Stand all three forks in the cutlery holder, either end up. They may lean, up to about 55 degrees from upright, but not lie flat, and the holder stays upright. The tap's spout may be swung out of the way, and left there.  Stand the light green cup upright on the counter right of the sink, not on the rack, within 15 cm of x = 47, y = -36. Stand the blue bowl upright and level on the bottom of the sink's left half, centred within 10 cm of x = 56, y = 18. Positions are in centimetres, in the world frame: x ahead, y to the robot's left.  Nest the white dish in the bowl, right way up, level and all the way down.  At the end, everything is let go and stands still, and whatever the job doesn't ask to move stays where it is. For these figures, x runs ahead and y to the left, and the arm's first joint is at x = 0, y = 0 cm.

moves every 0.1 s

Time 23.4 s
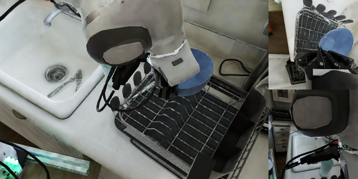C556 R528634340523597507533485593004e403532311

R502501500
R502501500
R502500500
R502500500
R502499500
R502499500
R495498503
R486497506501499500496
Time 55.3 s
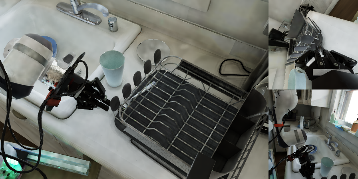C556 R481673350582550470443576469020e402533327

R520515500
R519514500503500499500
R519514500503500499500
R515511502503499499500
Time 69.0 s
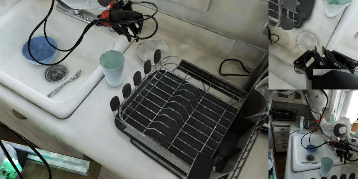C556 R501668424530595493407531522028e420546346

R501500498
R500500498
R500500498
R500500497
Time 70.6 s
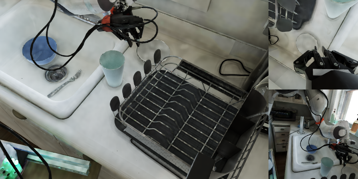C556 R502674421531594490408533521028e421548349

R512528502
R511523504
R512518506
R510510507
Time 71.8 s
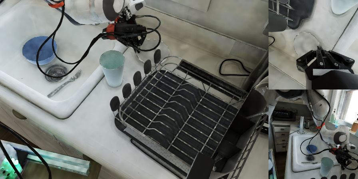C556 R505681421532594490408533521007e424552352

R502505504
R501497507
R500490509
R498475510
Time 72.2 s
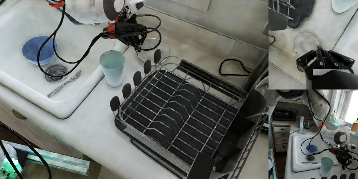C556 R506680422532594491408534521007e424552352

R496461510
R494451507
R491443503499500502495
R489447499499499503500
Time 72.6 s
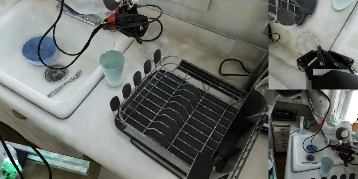C556 R507671426534594492409535523004e423550351

R489452497498499503500
R489465495498498503500
R489475494498498503497
R490483494498498503497
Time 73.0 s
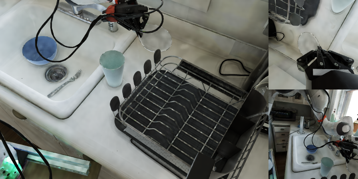C556 R507664426534594493409535522004e420548348

R490486494498499504497
R490487494498499504497
R490486494498499503497
R492486496
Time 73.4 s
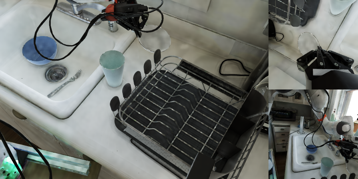C556 R506663425532594492408533522004e420547348

R494489497
R496494497
R497499497
R498503497
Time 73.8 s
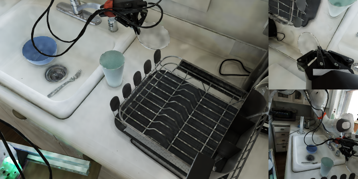C556 R504660425532594491408533521004e419546347

R499504498
R500503499
hold
R502500501
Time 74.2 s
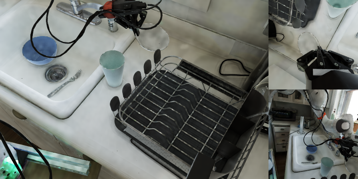C556 R504661424531595491408533521004e419546346

R502500501
R502500501
R502500502
R501500502
R501500502
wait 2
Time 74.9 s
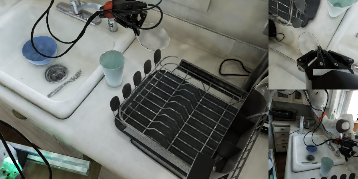C556 R504661425532594491408533521004e419546346

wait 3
R500492499500499500497
R499484498500498500497
R498461496500495499497
R496442493500493499497
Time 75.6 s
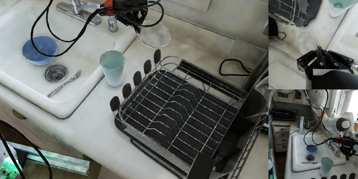C556 R505656425533594493408534520004e417544344

R487429489499491499497
R477425485498490500497
R460436483498489500497
R446448481497489500497
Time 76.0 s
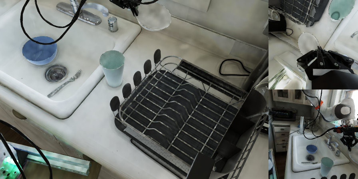C556 R501635424536593497408536511004e409537335

R431466480497488500497
R421478479497488500497
R412487479497488500497
R408492478497488500497
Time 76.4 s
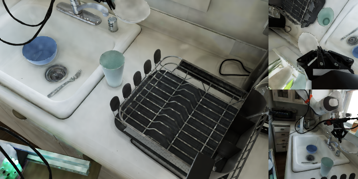C556 R480628422537593501407537500004e396532324

R408495480498488499497
R409498483499489499497
R410501489500489499497
R412503495500488499497
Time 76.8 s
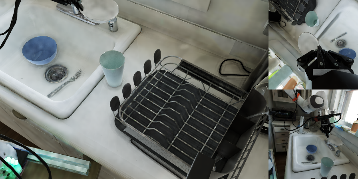C556 R453628419538592504409538486004e385530312

R414507503500487499497
R417509510501486499497
R419512517501485500497
R420515522501485500497
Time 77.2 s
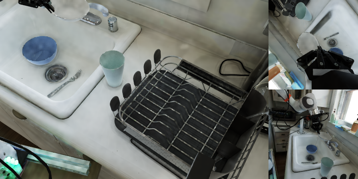C556 R428631422539592510413540472004e380530307

R421517528501484501497
R422520533501483501497
R424524536500483501497
R427529539500482501497
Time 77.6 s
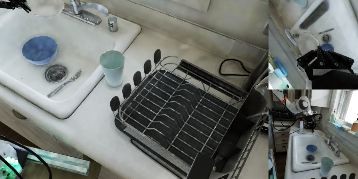C556 R404637430536592518419540456004e379530309

R434534540500482501497
R439537541500482501497
R447544540499483500497
R452549538499483500497
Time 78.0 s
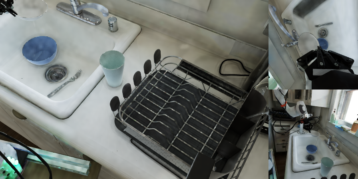C556 R386648437532592525429540442004e382531320

R461558535499484501497
R467565532499484501497
R477575527500484501497
R484582524500485501497
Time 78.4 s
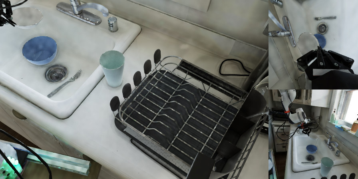C556 R378666442527592529441540430004e387535337

R492588521500485501497
R496591520499486501497
R498583520500487501497
R498574521500489501497
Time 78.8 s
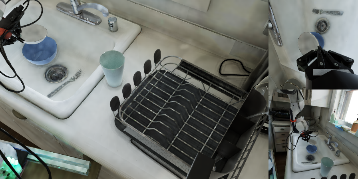C556 R377691443522592532452538421004e393544356

R498556521501492500497
R498541520502494500497
R498524519502496499497
R499512518503498499497
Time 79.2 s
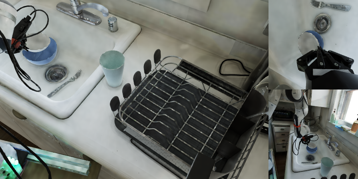C556 R376703444518593532456537418004e395552366

R500505516503499499497
R501502514503499499497
R501502512
R502502512
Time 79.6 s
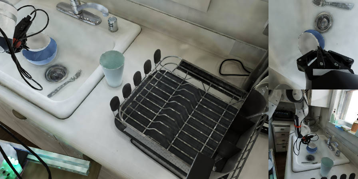C556 R376703446518593533457538418004e394553367

R501502510
R500503507
R500503503
hold
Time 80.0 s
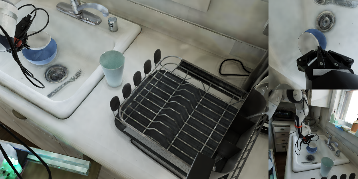C556 R376704448519592534457539419004e394554368

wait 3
R500498500
R500498499
R500498499
R500498499
hold
hold
R500506500
R500514500
R500524500
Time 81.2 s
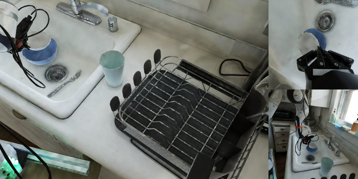C556 R376705448519592535457539419004e394555369

R501533501
R500537503499501500497
R499537504
R499532505
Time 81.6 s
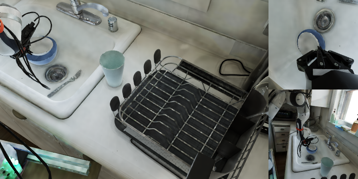C556 R377713447518592534457538418004e394560373

R499527506
R500523506
R500520506
R500515505
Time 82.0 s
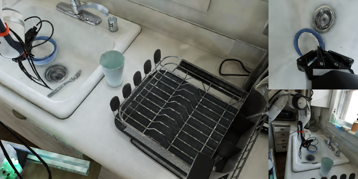C556 R376719447518593533456538418004e395564376

R500511504
R500507504
R501505504
R501505503500500498514
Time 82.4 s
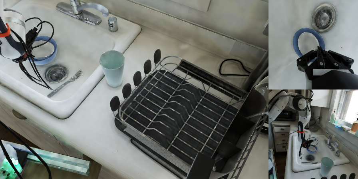C556 R376720448518593533456538418004e394566377

R502505503500500498508
R502505502500500499507
R501505502
R501504501
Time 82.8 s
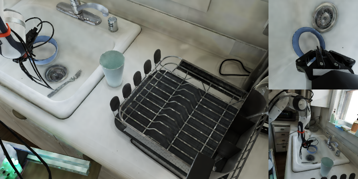C556 R376720449518592534457538418011e394566378

R501503500
R501502499
hold
hold
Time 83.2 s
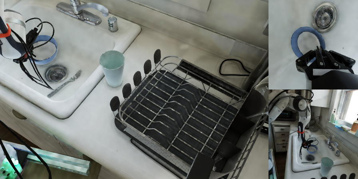C556 R377721449519592533457538418011e394567378

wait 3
R500491499
R499483498
R499473496
R499464495
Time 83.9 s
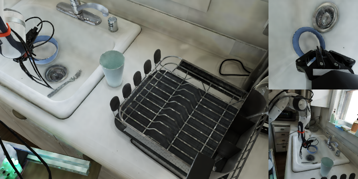C556 R377719450519592534456539419011e394566377

R505458489498507501500
R510456483496513503500
R521455476493524505509
R532456471491531507509
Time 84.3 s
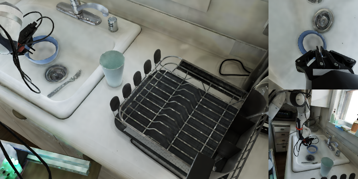C556 R380710449521594529441535427017e394559372

R539459467490536508512
R541463465490538509506
R540472464490538510509
R537479464490539510500
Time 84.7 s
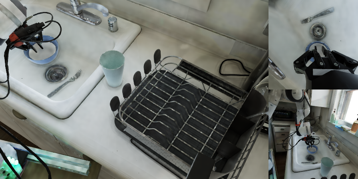C556 R392702443521597512414524455030e399552364

R535490464490539510500
R533499466490539511500
R532509467491539511500
R531517469491540511500
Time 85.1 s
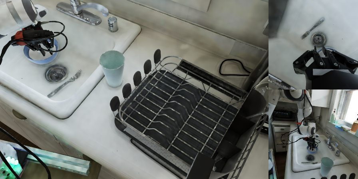C556 R404702435514599496401513493031e405551362

R529525471491541512500
R528530473491542512500
R528532478491543512500
R530533481492543511500
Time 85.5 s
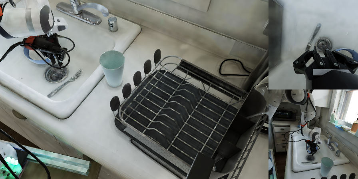C556 R414711427500599484406505534031e413555363

R527530485493539511500
R524527487493535510500
R517520491495527508500
R511514495496521507500
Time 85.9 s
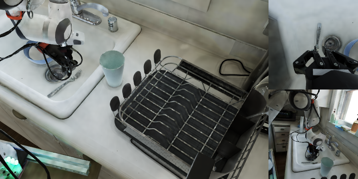C556 R422719422487597481422502562031e421562365

R504507499498513505500
R499501501498508504500
R497498501499505503500
R496496501499503503500
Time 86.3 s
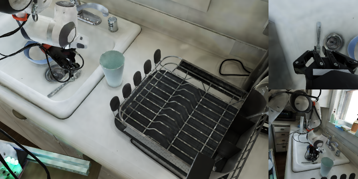C556 R423721422484597480426502568031e423564365

R496495501500503503500
R496496501500502503500
R497496501
R497496500
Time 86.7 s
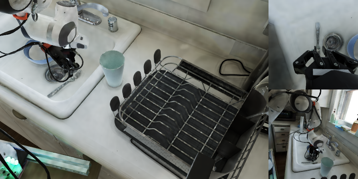C556 R423721422482596480429501570031e423564365

R498497500
R499497499
R501498499
R501498499
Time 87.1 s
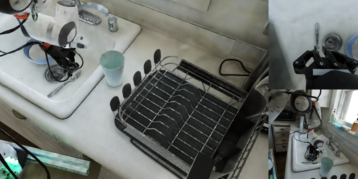C556 R422721422481596481428500569031e424564365

R501498499
hold
hold
hold
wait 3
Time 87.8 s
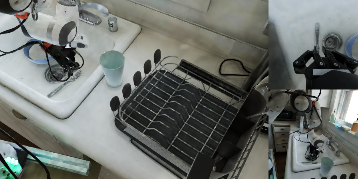C556 R423720422481596481428499569031e424564365

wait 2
R497508496
R496516494
R494525493
R494533495
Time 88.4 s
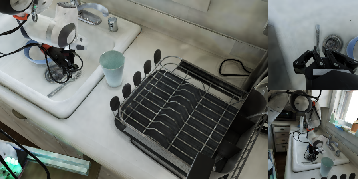C556 R421722420480596479428500569031e424564365

R495535497
R497534499
R499530501
R501527503502500497500
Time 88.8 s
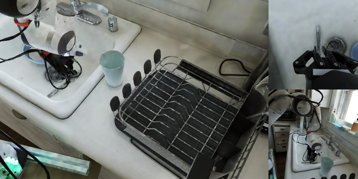C556 R419729418479596479428499569031e425568368

R503521505502500497500
R504516506502500497500
R505513507501500497469
R506512507501500497469
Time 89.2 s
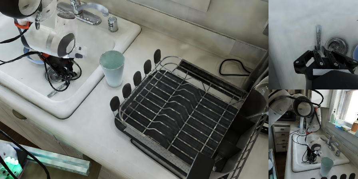C556 R418731417479596479428499569023e425569369

R506512507501500497473
R505512507501500497483
R504511506501500498493
R503511504
